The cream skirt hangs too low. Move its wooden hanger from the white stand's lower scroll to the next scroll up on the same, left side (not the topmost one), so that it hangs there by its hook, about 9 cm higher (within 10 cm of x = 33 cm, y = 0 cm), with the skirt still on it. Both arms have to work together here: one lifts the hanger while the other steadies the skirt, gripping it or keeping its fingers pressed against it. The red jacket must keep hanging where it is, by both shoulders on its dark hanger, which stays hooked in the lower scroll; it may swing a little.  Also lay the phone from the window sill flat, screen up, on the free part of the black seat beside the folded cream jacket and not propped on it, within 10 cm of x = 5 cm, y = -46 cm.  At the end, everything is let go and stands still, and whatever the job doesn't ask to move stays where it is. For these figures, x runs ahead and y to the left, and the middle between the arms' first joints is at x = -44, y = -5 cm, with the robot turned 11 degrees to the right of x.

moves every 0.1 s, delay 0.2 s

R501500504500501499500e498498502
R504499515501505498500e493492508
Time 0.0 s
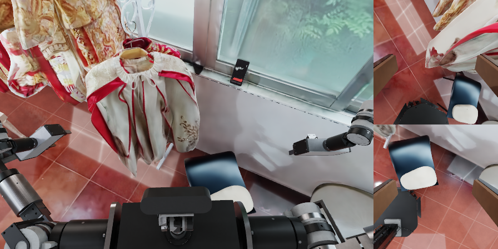C556 R617700351497595532600502502075e691644289 L380699366501581558579463549075e315689339

R507499529502510496500e487485516
R510500542503513493500e479478525
R512501554505515490500e472474534
R513502563507517488500e464474543
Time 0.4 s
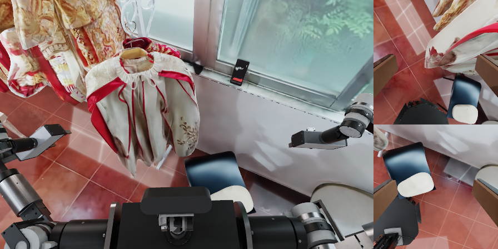C556 R620700361506594534599498490075e687640295 L380699366501581558579463549075e315689339

R512503571510518487500e457476550
R509504578512517486500e450481556
R504505582514514485500e444488561
R495507584517511484500e439496563
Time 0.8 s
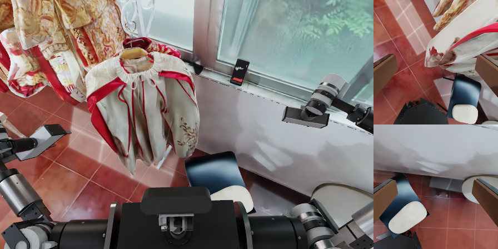C556 R625700392532585542591484462075e669630314 L380699366501581558579463549075e315689339

R485509583519508485500e434505564
R473511581520505487500e431515561
R461513576521501488500e430523556
R449516568521496490500e431530549
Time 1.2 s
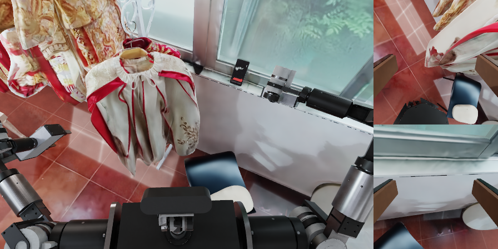C556 R620702429557560557579480442075e642629340 L380699366501581558579463549075e315689339

R440517559520493492500e435534541
R436518549518492494500e438536533
R434518538516491497500e445535525
R437516528513490498500e453532517
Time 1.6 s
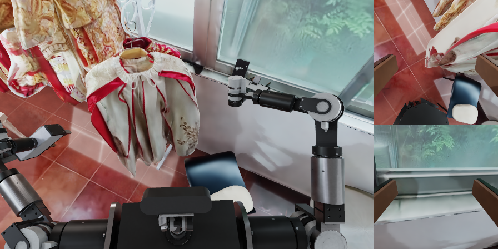C556 R597708458559530575580490441075e613642359 L380699366501581558579463549075e315689339

R446515519510491499500e463527511
R459511511508493500500e473521507
R476507505504496500500e484512503
R492503501e494504501
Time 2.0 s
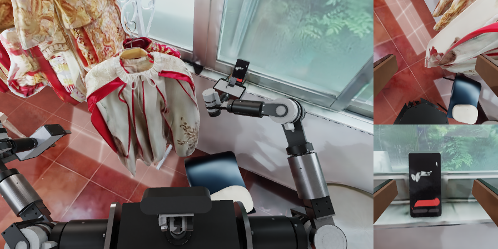C556 R572714469548513587588499452075e594654366 L380699366501581558579463549075e315689339

hold
hold
hold
hold
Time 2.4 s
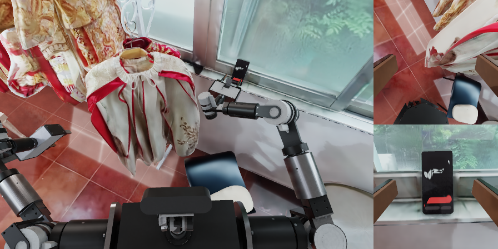C556 R568715470546511588589500454075e591658367 L380699366501581558579463549075e315689339

hold
R506504515499500501500e504506504
R523510548496499502500e515519511
R541513567495499502500e523528515
R540510550e518524512
R519505519e508511505
R504502502
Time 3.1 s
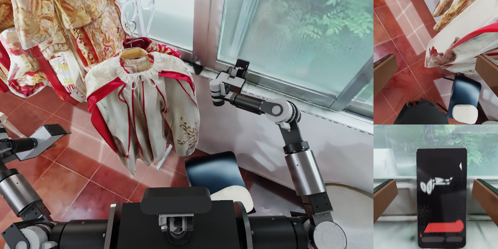C556 R578719490544516588590500456075e596664371 L380699366501581558579463549075e315689339

hold
hold
hold
R500500501
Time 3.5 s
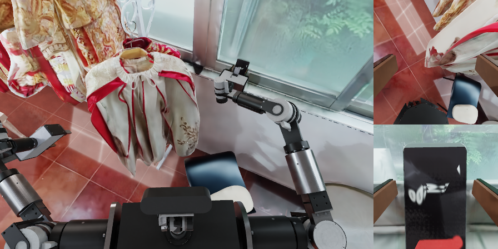C556 R581720493544517588589500455075e598667372 L380699366501581558579463549075e315689339

R501500502
R501500502
R501500502
R501501502
R501501502
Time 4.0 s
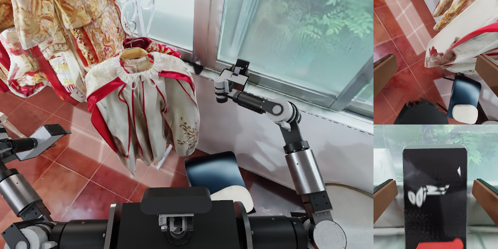C556 R581719494544517588589500455075e598667372 L380699366501581558579463549075e315689339

R501500502
R501500502e506505502
R502501502e507506502
R502502502
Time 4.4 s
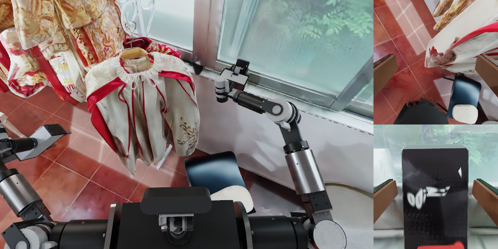C556 R582719494544516588589500455075e598668372 L380699366501581558579463549075e315689339

R501501502
R501501502
R501501503
R501500503
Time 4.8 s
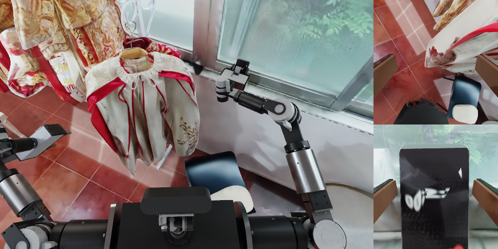C556 R582720495544517588589500455075e599669373 L380699366501581558579463549075e315689339

hold
R500501501
R501501502
R501500502
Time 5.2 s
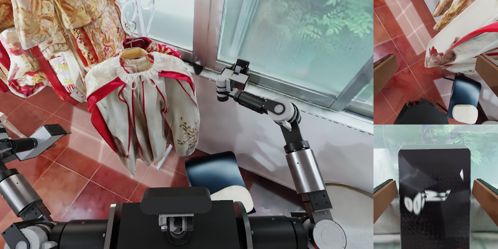C556 R583720496544517588589500455075e599670373 L380699366501581558579463549075e315689339

R501500502
R501501502e505505502
R501501502e505506502
R502502502
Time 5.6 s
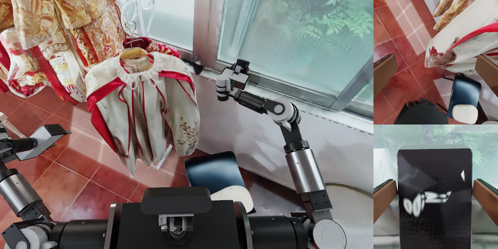C556 R583720497544516588589500455075e600671373 L380699366501581558579463549075e315689339

R502501502
R501500503
R501500502
hold
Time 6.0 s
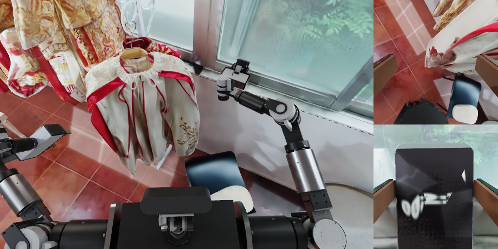C556 R584720498544517588589500455075e601672374 L380699366501581558579463549075e315689339

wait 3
R500500500500500500494
R500500500500500500494
R500500500500500500488
R500500500500500500494
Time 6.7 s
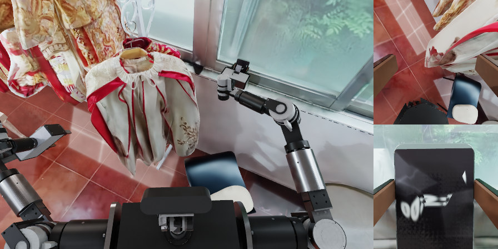C556 R584720498544517588589500455072e601672374 L380699366501581558579463549075e315689339

R500500500500500500494
R500500500500500500494
R500500500500500500504
hold
